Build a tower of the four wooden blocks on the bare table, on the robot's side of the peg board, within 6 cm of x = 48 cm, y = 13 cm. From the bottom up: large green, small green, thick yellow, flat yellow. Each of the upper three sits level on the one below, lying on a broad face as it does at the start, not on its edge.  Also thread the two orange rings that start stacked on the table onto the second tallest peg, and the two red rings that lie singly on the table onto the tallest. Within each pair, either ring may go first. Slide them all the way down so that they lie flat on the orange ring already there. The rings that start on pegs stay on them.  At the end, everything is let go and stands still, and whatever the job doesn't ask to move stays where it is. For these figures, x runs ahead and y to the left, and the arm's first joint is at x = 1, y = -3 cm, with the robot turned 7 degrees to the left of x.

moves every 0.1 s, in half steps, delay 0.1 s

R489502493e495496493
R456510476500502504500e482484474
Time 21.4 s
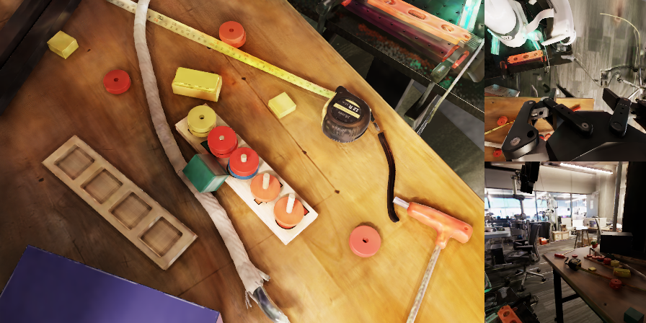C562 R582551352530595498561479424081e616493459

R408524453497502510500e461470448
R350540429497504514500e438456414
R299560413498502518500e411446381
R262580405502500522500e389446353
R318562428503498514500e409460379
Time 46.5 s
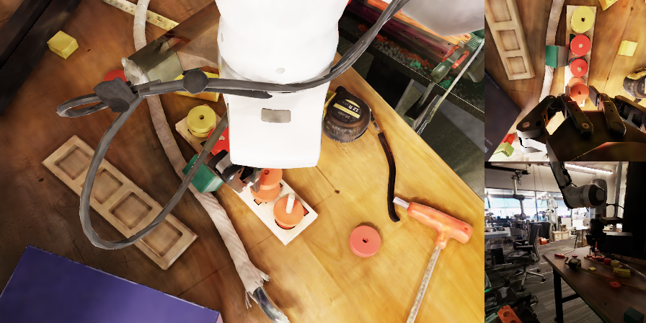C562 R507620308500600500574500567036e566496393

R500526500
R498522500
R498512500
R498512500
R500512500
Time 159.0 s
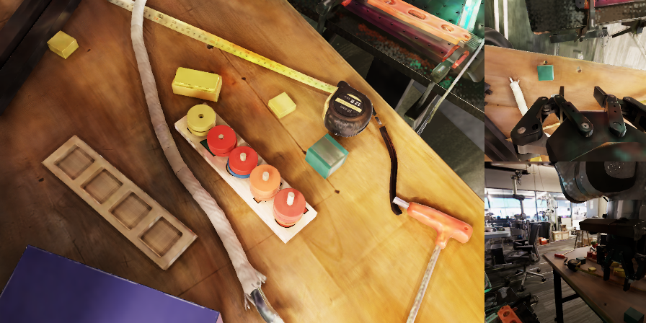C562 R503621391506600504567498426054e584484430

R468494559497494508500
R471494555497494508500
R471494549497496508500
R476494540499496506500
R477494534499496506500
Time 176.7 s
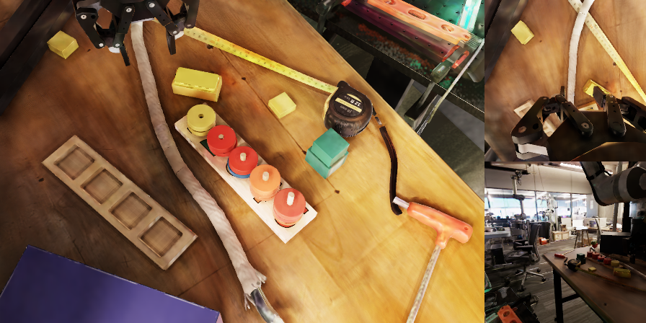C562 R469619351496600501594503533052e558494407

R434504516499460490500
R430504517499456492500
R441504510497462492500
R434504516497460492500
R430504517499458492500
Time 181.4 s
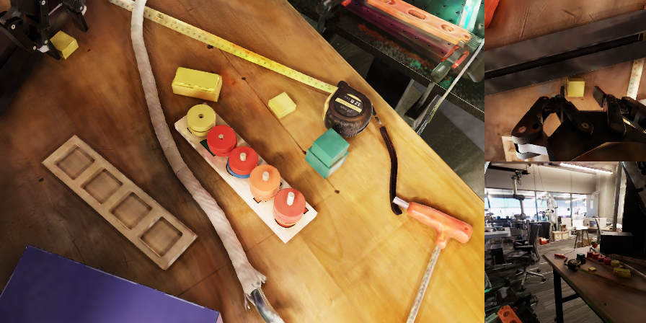C562 R437632367502600502556497583052e534512407

R491504493
R491504493
R494504495498500504460
R498504498498500502460
R502502500500500500460
R504500500500500500461
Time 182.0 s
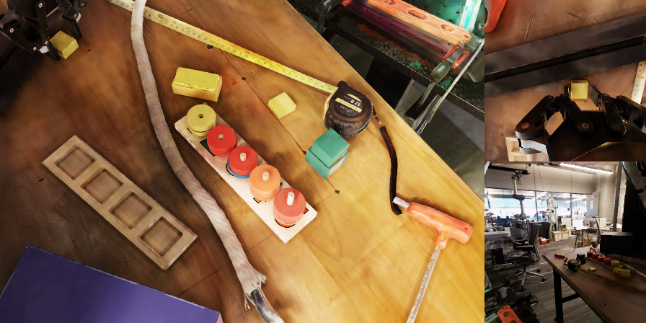C562 R436632366500600500556500583035e533513407

R504500500500500500470
R504500502500500500472
R504500502500500500472
R504500502500500500472
R504500502
R504500502
R504500502
R504500502
R504500502
R504500502
R504500502
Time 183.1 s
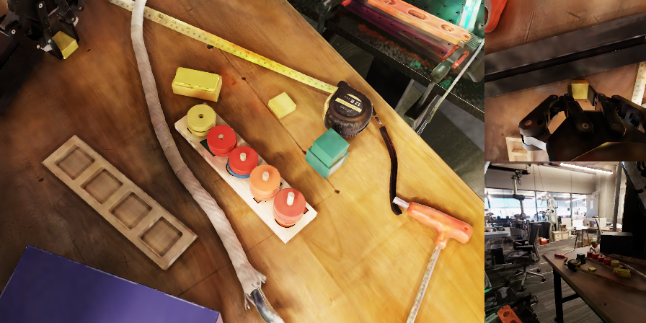C562 R435632366500600500556500583028e534513407

R504500502
R504500502
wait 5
R504470498
R509440495500502500490
R534432483500504500490
R559432469502506498490
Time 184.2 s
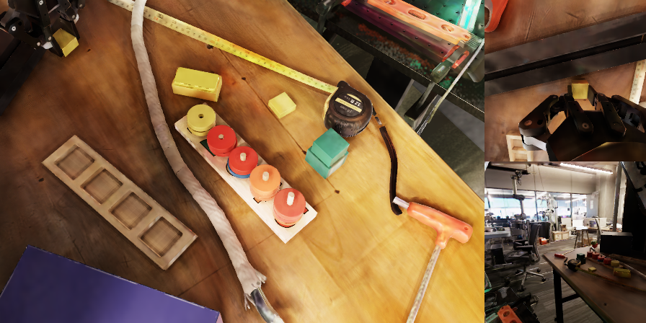C562 R436630366499600499556501583028e535511407

R582442460502508498490
R595456453502512498490
R599468451502512498490
R597474453502514500490
R567478468502512502490
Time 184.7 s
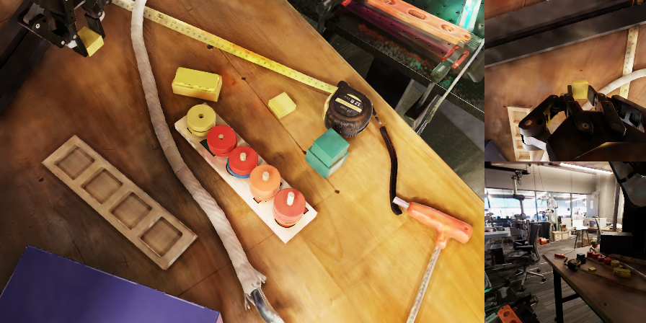C562 R450623359501600499558500582028e543503407

R561480468502512504490
R562478464502512504490
R570478456500512504490
R554480463500510504490
R556478461499510506490
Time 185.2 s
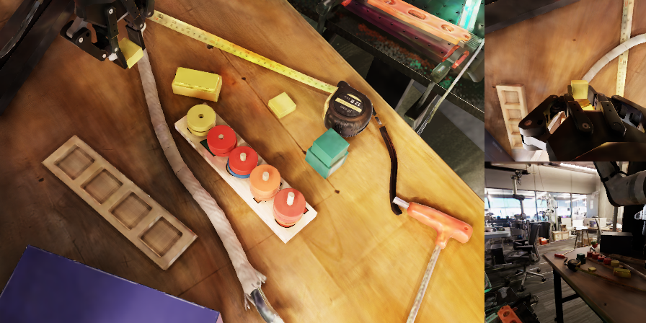C562 R464622353503600500561498579028e551498407

R560478460499512506490
R571476454499512506490
R554478463499510506490
R556476459499510506490
R558476459499512506490
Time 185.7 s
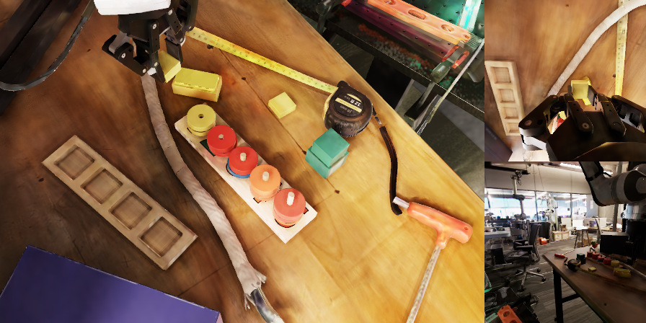C562 R477621346503600500563498578028e557495407

R567476452499512506490
R550478461499510506490
R554476459499510506490
R558476457499512506490
R567476452499512506490
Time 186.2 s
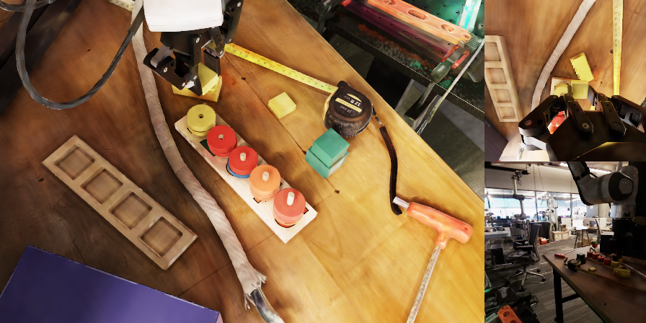C562 R489619340503600501566498575028e563492407

R548478458497510506490
R552476457497510506490
R557476455497512506490
R567476448497514506490
R550478457497512506490
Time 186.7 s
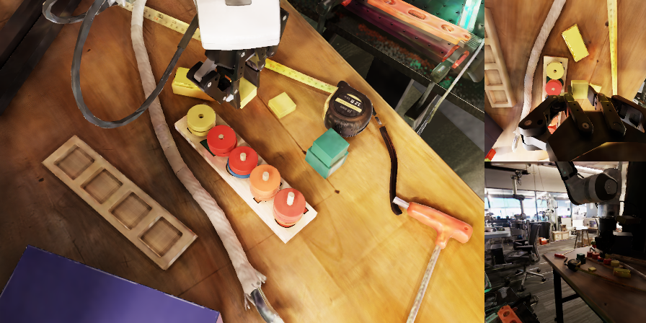C562 R502618334502600501568498573028e569490407

R555476455497510506490
R557476453497512506490
R565474448498512504490
R551476455498510504490
R548478456498510504490
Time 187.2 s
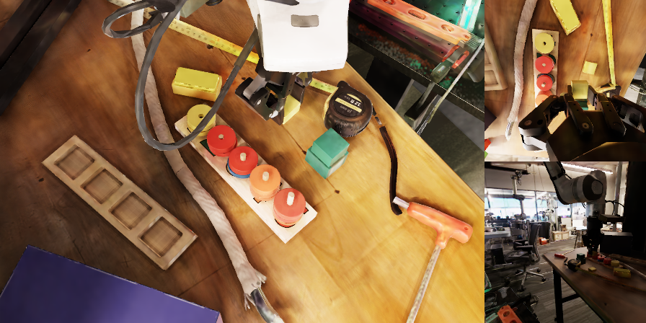C562 R514617328502600501571498571028e573488408

R542482460498510504490
R540484462498510504490
R536484461498510504490
R529484465498510504490
R521482468496508504490
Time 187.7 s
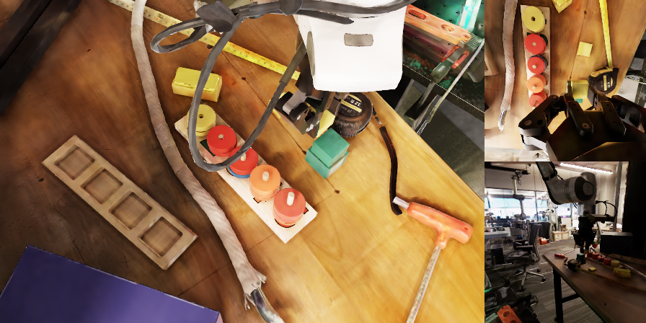C562 R523616323502600502572497569028e576488407

R515486471495508506490
R509492473495508506490
R508496475498508504490
R506498474498506504490
R507500473498506504490
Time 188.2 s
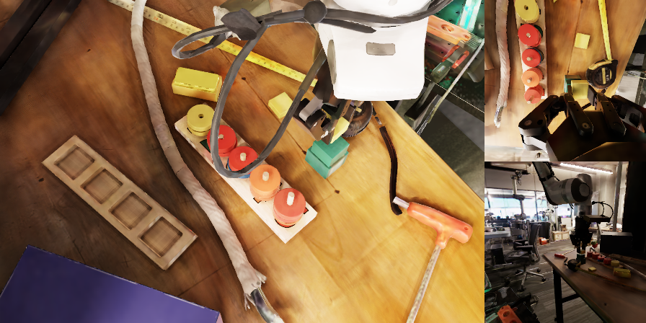C562 R527617322502600502573497568028e577488407

R503498472498506504490
R498496474498506504490
R495494473498506504490
R493494473495506506490
R493494473495506506490
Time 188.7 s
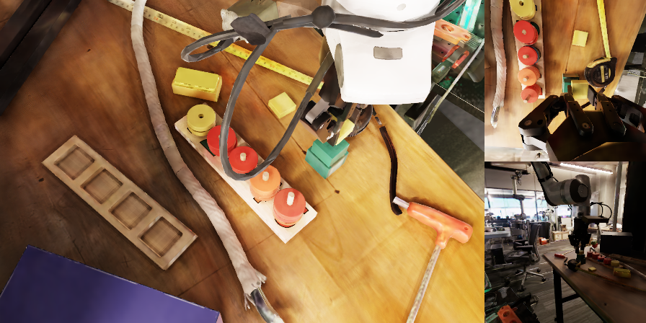C562 R528618322502600501574498567028e577488407

R494494477
R493496485
R493498489
R491498493
R492500495
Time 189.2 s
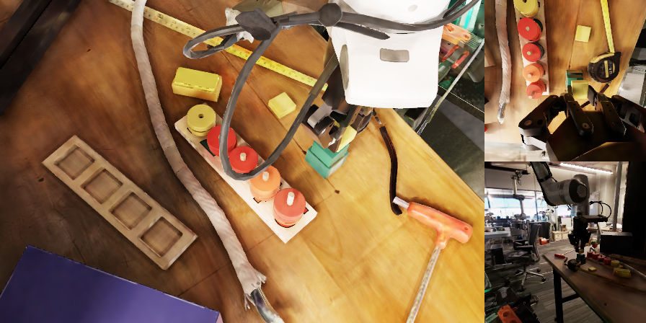C562 R528617319500600499576500565028e577488407

R494500497
hold
hold
hold
R500500504
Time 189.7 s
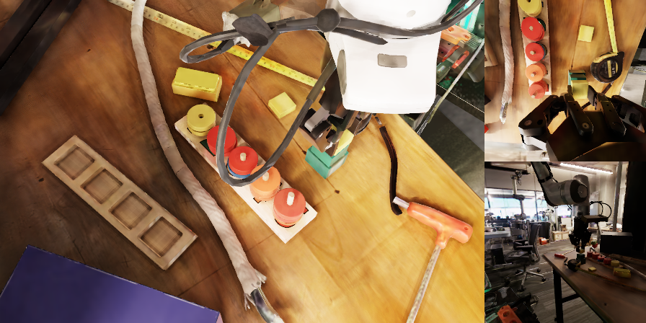C562 R527617318500600499575501566028e576488406

R500500504
R500500504
R500500504
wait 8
R502502502
R502504502
R502508502
R502510502
R500510502
R500510502
R500508500
R500506500
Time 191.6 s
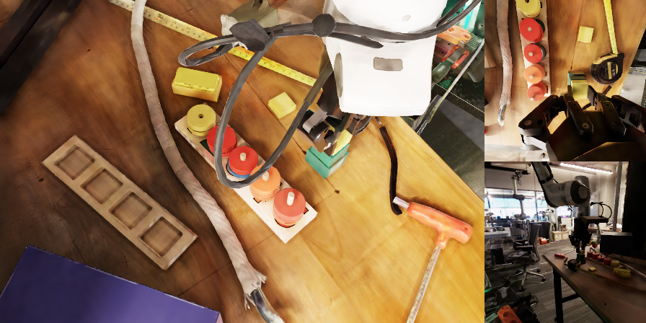C562 R527618319500600500575500566028e576489405

R500506498
R500506498
R498506498
R498506498
R498506498
R498504496
R498504496
R498502496
R498502496
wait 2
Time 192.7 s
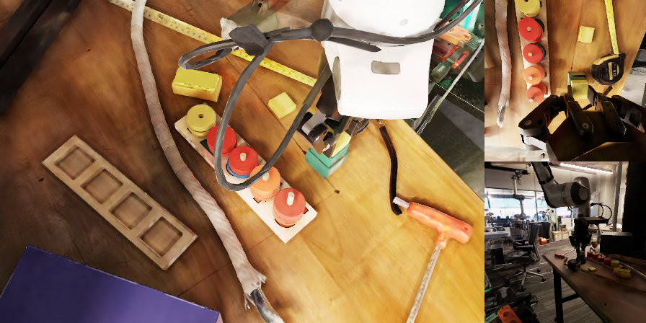C562 R527619319500600500575500566028e575489405

hold
hold
hold
R502502502500500500518
R502502502500500500518
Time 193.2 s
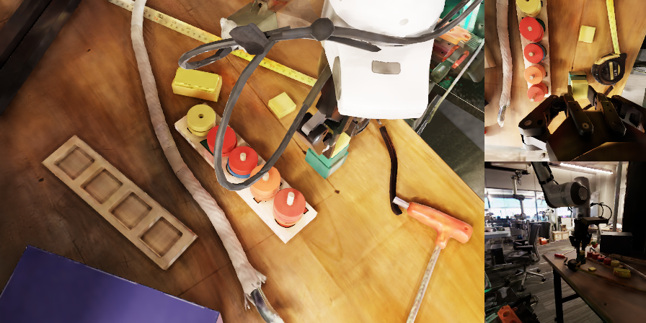C562 R527619318500600500575500566028e575489405

R502502502500500500518
R500500500502500500512
hold
R498496498
R498496498
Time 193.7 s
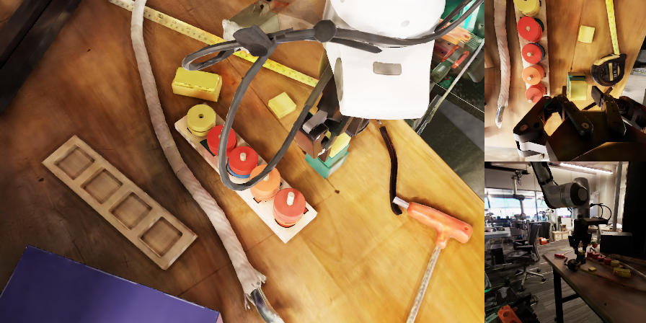C562 R528620319500600500575500566046e575489405

R498496498
R498496498
R498496498
R500496498
hold
R502480500
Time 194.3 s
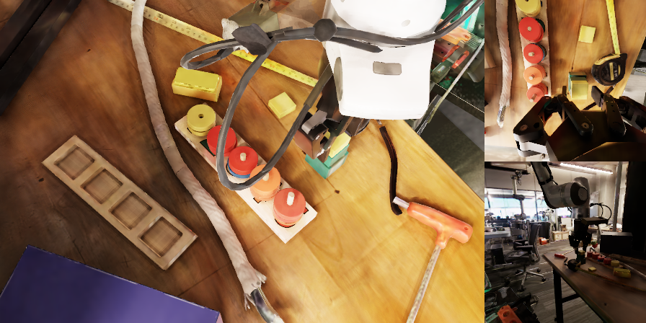C562 R527620318499600500575501566046e575489405

R502460502
R500456504500516498500
R501456506500532498500
R503464512500544498500
R505472515500552498500
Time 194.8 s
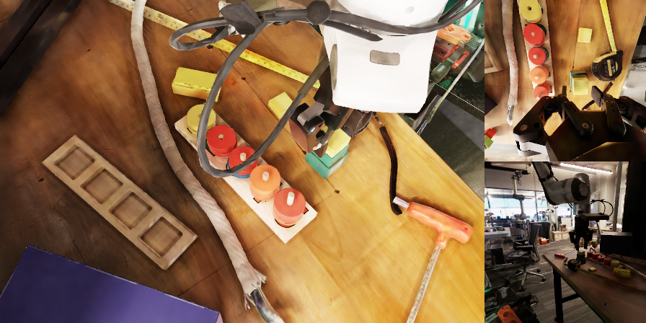C562 R526615318499600500581501559046e576488406

R504478518498554496500
R504482520498556496500
R502486526498556496500
R503488528498556496500
R503492534498556496500
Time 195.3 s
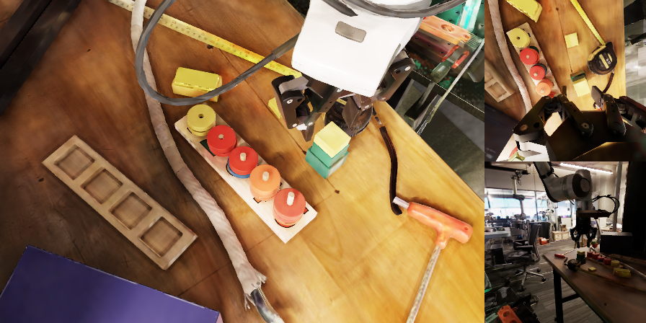C562 R524612319498600501596502528046e578487408

R502494540498558496500
R502498544498558496500
R499500548496558496500
R500502546496558496500
R498502546496558498500
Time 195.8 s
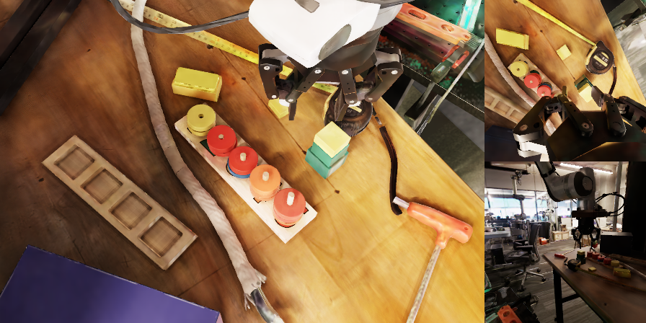C562 R521612324499600502600501493046e578487410

R496504544496558498500
R496504542494556497500
R492506541494556499500
R492508541494558499500
R490510539494558499500
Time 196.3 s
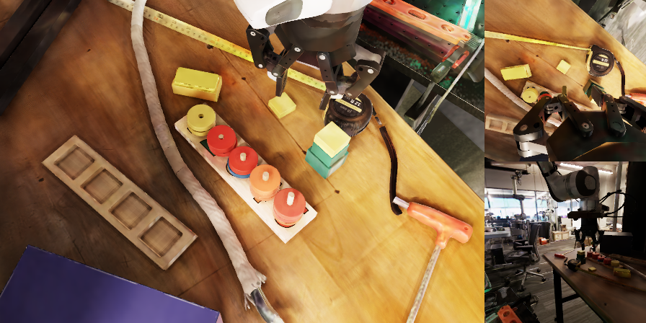C562 R518613331500600503591501459046e578486412

R490510537494558501500
R493512535494558501500
R495514534494556501500
R497516530494554501500
R497516528494550501500
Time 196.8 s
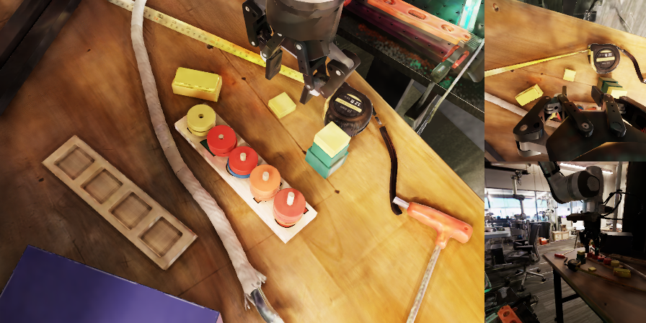C562 R515616336500600503570502429046e578486412

R500512522494536501500
R500514516494522501500
R503516514494510501500
R503520512494506501500
R503524512496504500500
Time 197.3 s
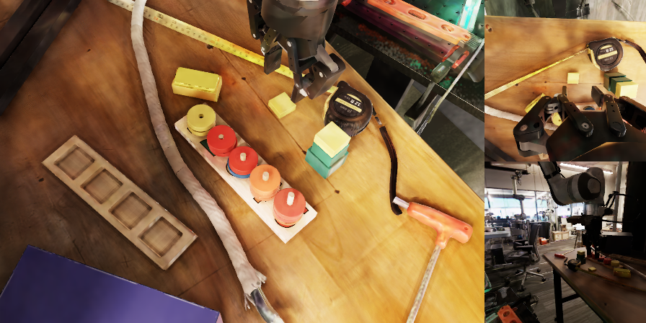C562 R514618338500600502557502418046e578486413

R501526512
R499522510
R499516508
R499512506
R499508506
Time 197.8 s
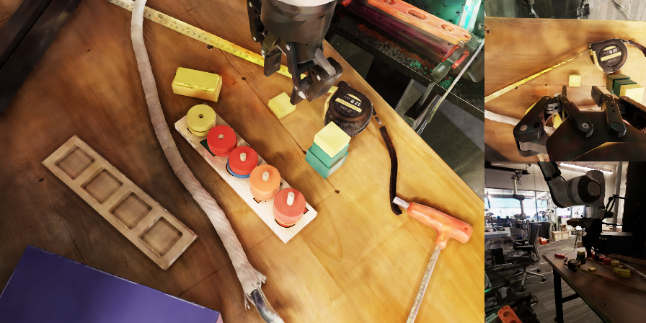C562 R514620339501600503556502417046e577487412

R499508506
R499508506
R501508506
R506504503
R506502501
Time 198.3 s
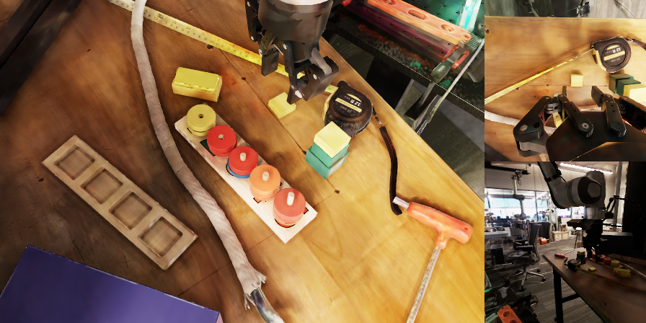C562 R513621340500600502555501417046e577487412

R506498497
R504496498
R502496498
R500496500
R500496502
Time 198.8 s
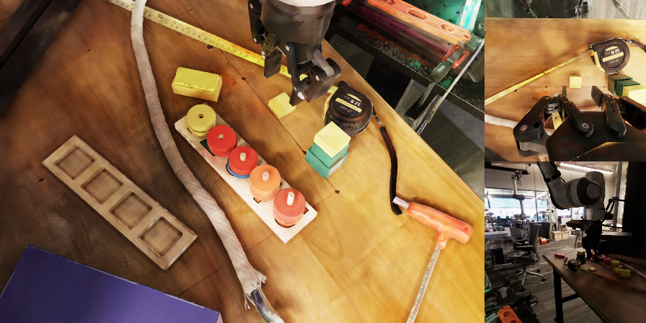C562 R514621340501600501555500417046e577487412

R500496502
hold
hold
hold
hold
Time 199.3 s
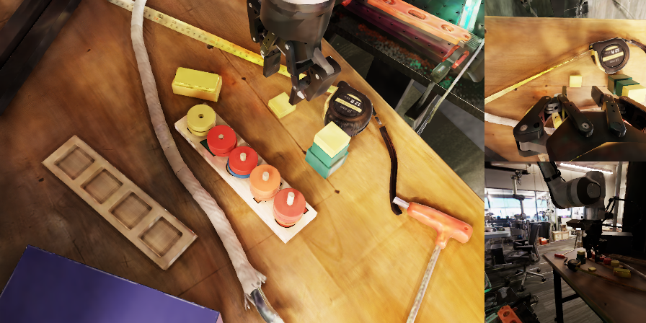C562 R514621340500600500556500417046e577487412

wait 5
R500518500
R502532500
R500540498
R498546496
R495544491
R493542491
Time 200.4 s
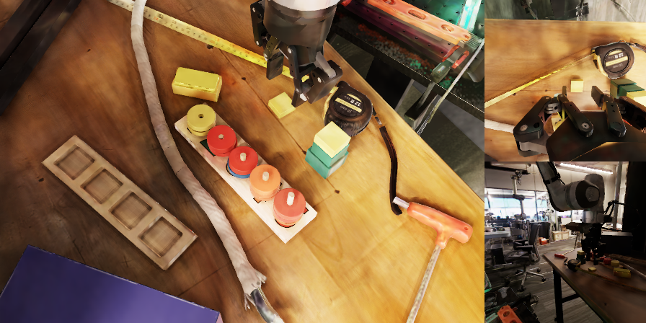C562 R515625341501600501556500417046e576487411

R493536491
R493532491
R493530491
R493526493
R493524493
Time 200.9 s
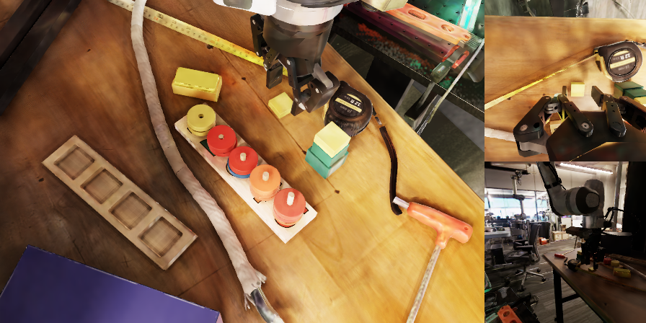C562 R515629341501600501556500417046e573488409

R493520493
R493520493
R493518493
R493518493
R493516493
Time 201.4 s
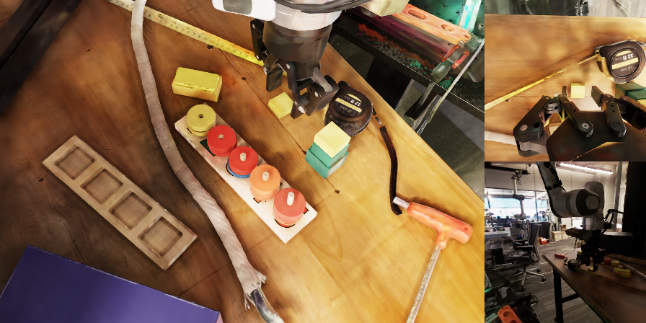C562 R515630341501600500556500417046e572488408

R493514493
R492514495
R493512493
R492512495500498502460
R492508495500498502460
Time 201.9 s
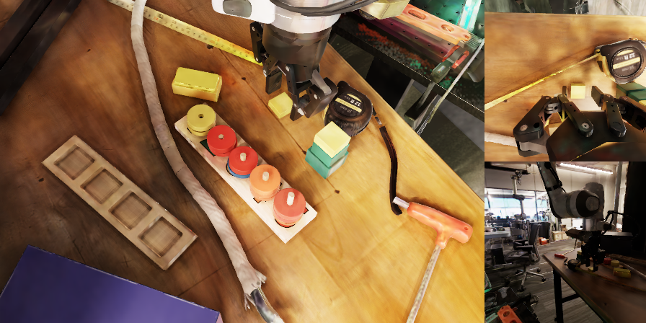C562 R515631340501600500556499417045e572489408

R494504497500498502460
R494500497502500502466
R496498500502500502474
R496498498500502500474
R498498498500502500474
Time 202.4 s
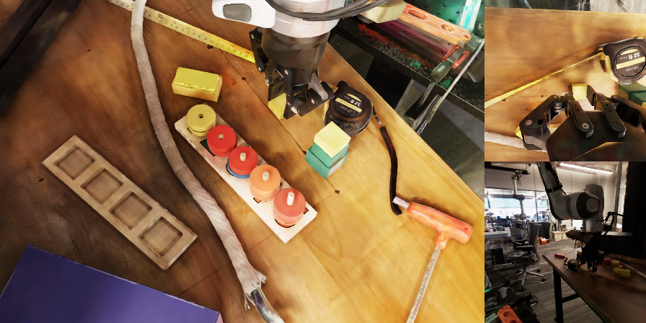C562 R515632340500600500557500418026e571489407

hold
hold
hold
hold
hold
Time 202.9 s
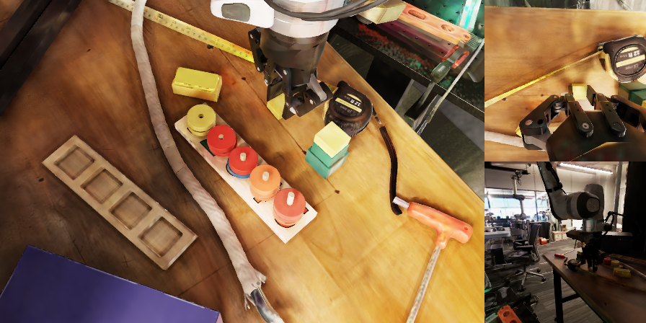C562 R514632340500600500556500417026e571489407

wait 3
R500472500
R502446500
R511412487500494500490
R524384476500490498490
R544390458500488498490
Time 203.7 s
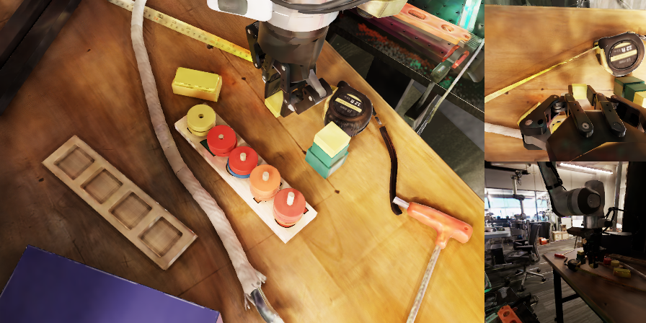C562 R513627338499600500557500418026e573488408

R557410447500486498490
R562436444500488496490
R557462447500492496490
R548476456503494494490
R540484464503496494490
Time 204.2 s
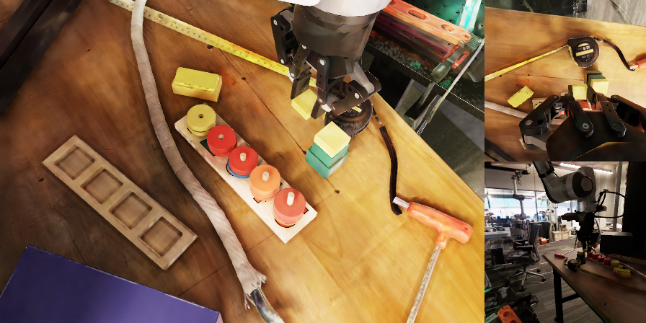C562 R521613327498600499563501422026e580486412

R533488471503498494490
R527492474
R524494478
R520502484502498496490
R517506486
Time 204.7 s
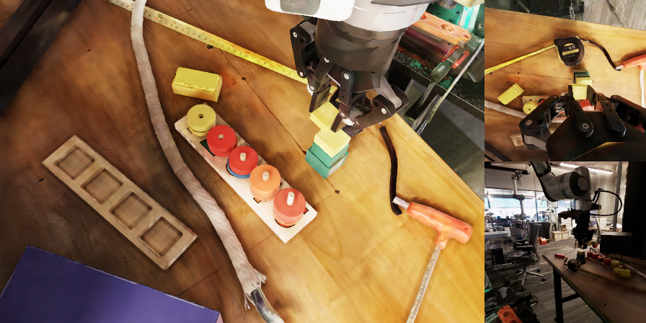C562 R525611322498600500564501423026e580486411

R517512490
R515514489
R513510491
R509506493
R505502494
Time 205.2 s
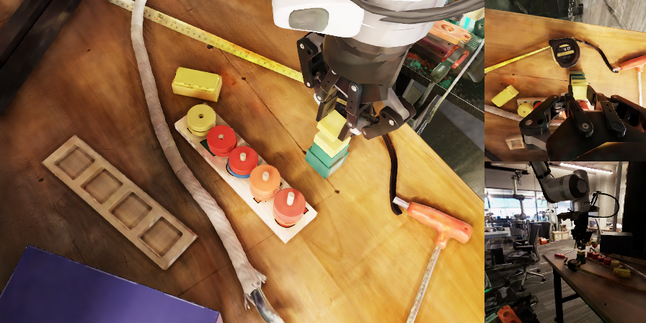C562 R527613320499600500565501424026e579487409

R505500494
R504498496
R504500496
hold
hold
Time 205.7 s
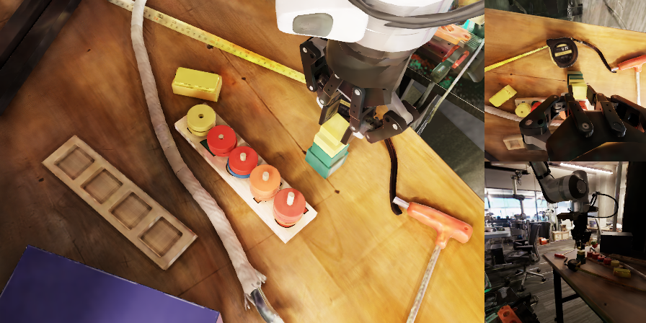C562 R528613319499600500565501424026e579487409

R498500504
R498500504
R498498504
hold
hold
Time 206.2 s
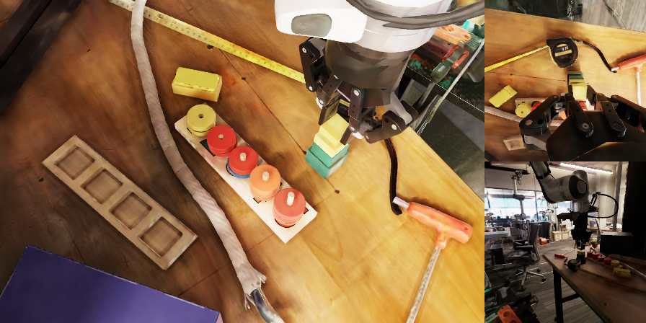C562 R528613319500600500565501424026e579487408

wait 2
R500502500
R500504500
R500508500
R500510500
R500510500
R498510498
R498508498
R498508498
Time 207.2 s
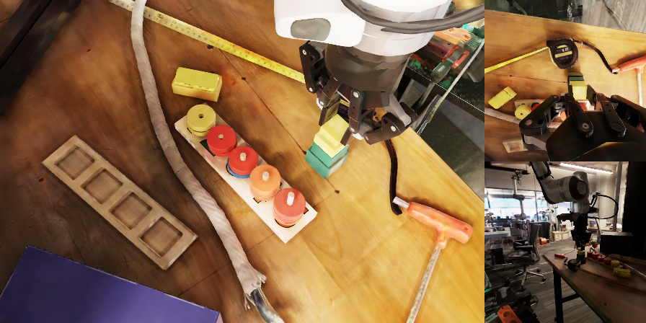C562 R528614320500600501565501424026e578487408

R498506498
R496506496
R496506496
R496506496
R496506496
R496504496
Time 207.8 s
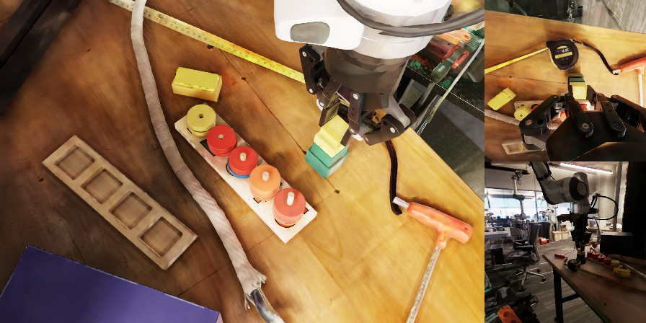C562 R528615320501600502565501424026e578487408

R496504496
R496504498
hold
hold
hold
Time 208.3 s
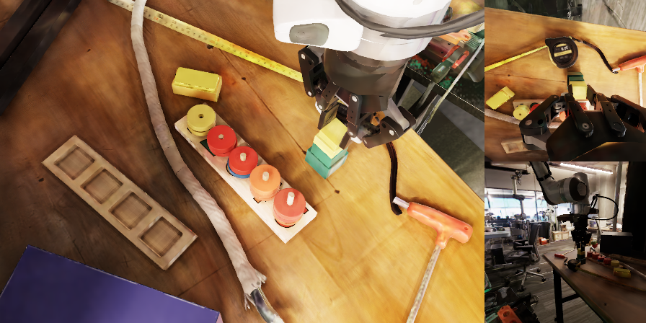C562 R528615319500600500565500424026e578488407

hold
R500502502
R500502504
R502502504
R502502504
R502502502
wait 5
R502502502500500500518
R502502502500500500518
R502502502500500500518
R500498500498500500512
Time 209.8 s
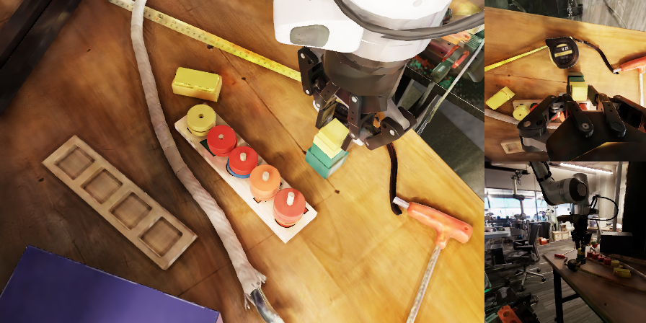C562 R528616319500600501565501424037e578488407

R498492498
R496490498
R498490498
R500490498
R500490498
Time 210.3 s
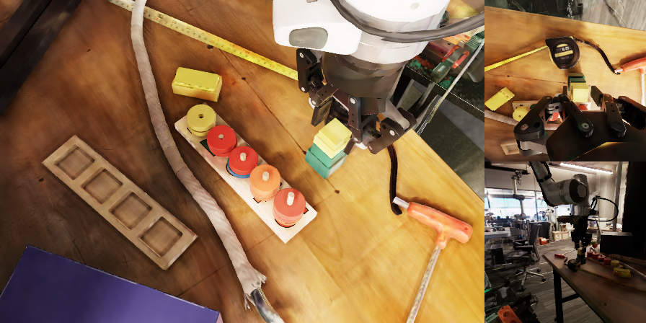C562 R528617319500600500565500424044e577488407

R502492498
R502494500
R502498500
R504474502
R504450502
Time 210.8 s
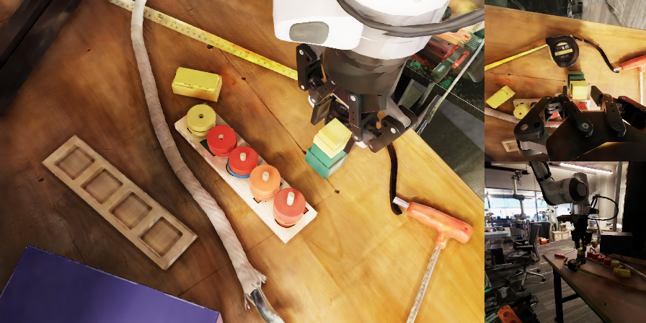C562 R527615319499600499565500424044e578487408

R504412502502500498537
R506384505502498496537
R506374503502498496534
R508376503502498496526
R508404505502498496517
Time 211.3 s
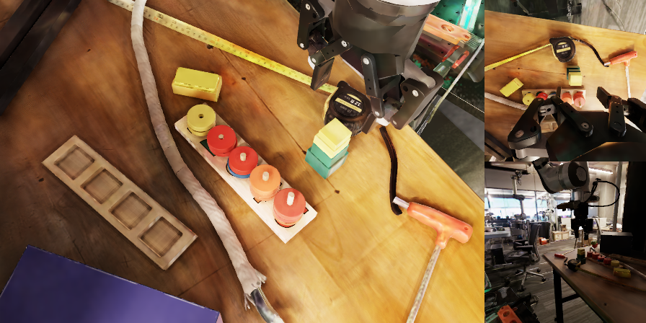C562 R527599319498600499565500424068e583485414

R506430505502498496508
R506464503505498494500
R506486503505500494500
R504498500505500494500
R504502500505500494500
